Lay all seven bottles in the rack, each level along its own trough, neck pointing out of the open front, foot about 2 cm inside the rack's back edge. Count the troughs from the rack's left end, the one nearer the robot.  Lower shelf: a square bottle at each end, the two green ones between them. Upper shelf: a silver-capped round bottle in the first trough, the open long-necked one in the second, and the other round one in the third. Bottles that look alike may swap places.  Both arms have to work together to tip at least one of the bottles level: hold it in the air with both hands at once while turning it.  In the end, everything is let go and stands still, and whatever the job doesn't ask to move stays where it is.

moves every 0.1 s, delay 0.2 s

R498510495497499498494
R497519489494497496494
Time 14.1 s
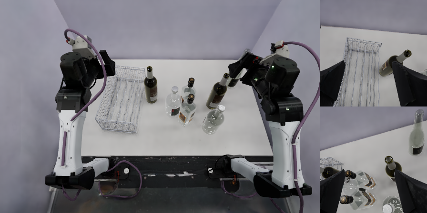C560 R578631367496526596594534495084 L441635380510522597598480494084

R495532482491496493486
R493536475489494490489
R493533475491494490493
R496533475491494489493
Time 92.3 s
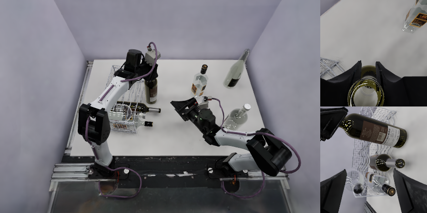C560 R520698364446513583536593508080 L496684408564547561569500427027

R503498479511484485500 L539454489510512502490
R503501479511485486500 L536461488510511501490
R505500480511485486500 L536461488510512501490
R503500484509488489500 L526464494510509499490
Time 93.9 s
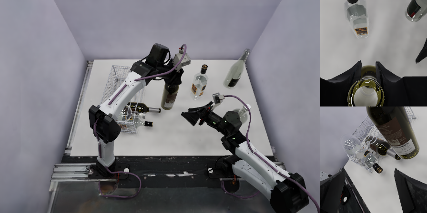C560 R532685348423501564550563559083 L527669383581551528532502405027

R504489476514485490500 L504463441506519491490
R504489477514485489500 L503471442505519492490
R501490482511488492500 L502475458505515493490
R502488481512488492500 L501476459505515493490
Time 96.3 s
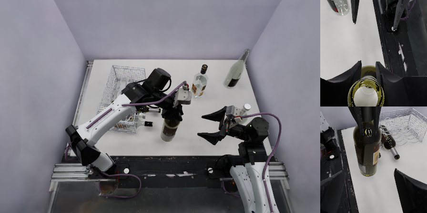C560 R543673324406500533533504594083 L526667332585549482483494402027

R498496493501495499500 L503488498502502495490
R499496494500496499500 L504494501502501497490
R499496495500496499500 L504500504
R499496495500496499500 L503502504
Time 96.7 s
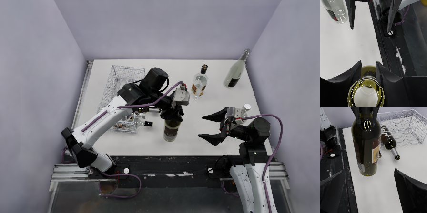C560 R544672323405500532532501595083 L526661329587544480479497402027

R499496497500497500500 L503502504
L502503504
L502503503
L502503503
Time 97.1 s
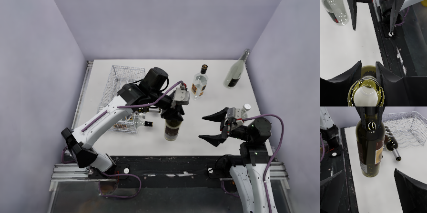C560 R543671322404501529529500596083 L526661329588543480479498402027

L501503503
L501502502
hold
hold
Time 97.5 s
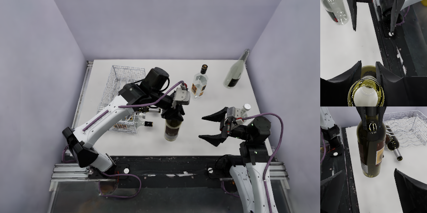C560 R543672322404501528528501596083 L527662329588544480479497402027

hold
hold
hold
hold
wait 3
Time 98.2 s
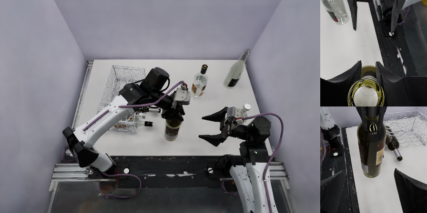C560 R543671322404501528528501596083 L527662330588544480479497402027

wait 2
R492505502
R484510505
R473516508
R466523514
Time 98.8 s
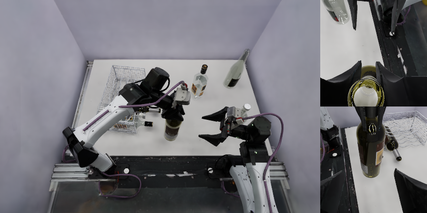C560 R543671322404500528528501596083 L527662330588544480479498402027

R464524522499506499500
R465522526501508499500
R467517527503509500500
R470511525505509501500
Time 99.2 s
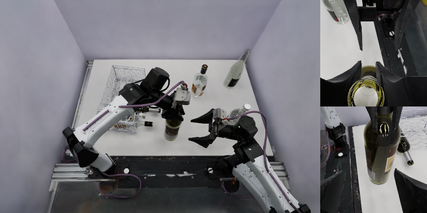C560 R531678322402503521521504598083 L527662330588544480479498402027

R479503520506508502500
R482498516507506503500
R484496513507505504500
R483497509507503503500
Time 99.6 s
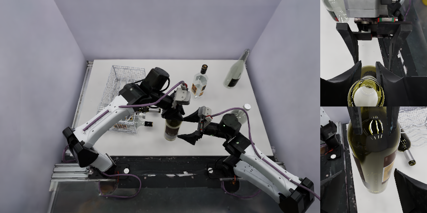C560 R522684327404506526526506596083 L527662330588544480479498402027

R486498505506502503500
R488499505505501502500
R490497504505501502500
R490495502505500502500
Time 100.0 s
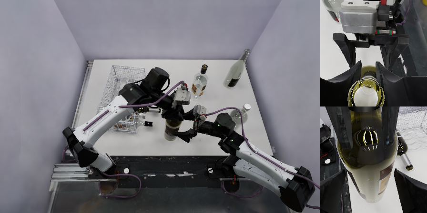C560 R517685330404505528529505596083 L527662330588544480479498402027

R490495501505500502500
R489494501505500502500
R490492502505500503500
R492491501505500503500
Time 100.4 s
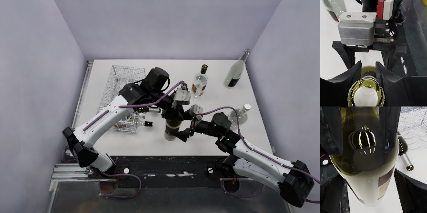C560 R515687331404506529529505596083 L527662330588544480479498402027

R495488501505500503500
R497487499506500503500
R497487498505499503500
R497488498505499503500
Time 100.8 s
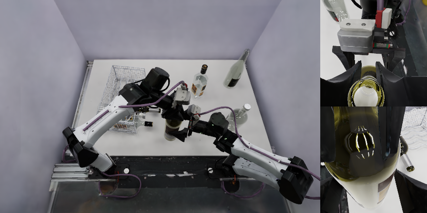C560 R513688332405506530530505595083 L527662330588544480479498402027

R497488498505499503500
R497488498505499503500
R498490499504500502500
R499492500503500501500
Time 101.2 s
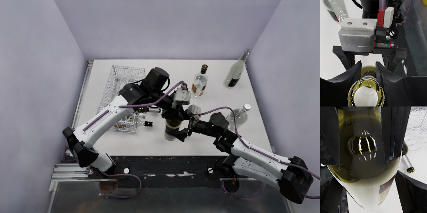C560 R513687332404505529529504595083 L527662330588544480479498402027

R500494501
R501496501
hold
R501502500
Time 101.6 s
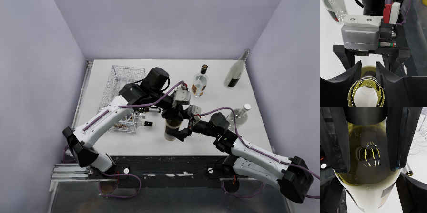C560 R512685332404503529529502596083 L527662330588544480479498402027

R501503500
R501503500
R501503500
R500503500
R500503500
R500503500
R500503500
R500503500
R500503500499500500460
R500503500499500500460
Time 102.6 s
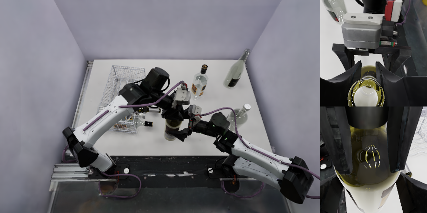C560 R512684332404502529529501596083 L527662330588544480479498402027

R500502500500500500460
R500502499500500500460
R500502500500500500460
R500502501502500500490 L499499501502499500490
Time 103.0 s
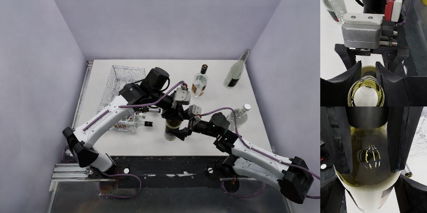C560 R512684332404502529529501596075 L527662330588544480479498402027

R499502503504499500490 L499499501505499499490
R498502504508499499490 L498499501509499499490
R497502506510498499490 L498500502512498499490
R497504508514498498490 L498501503517498499490
R497506510517498498490 L498503504521498498490
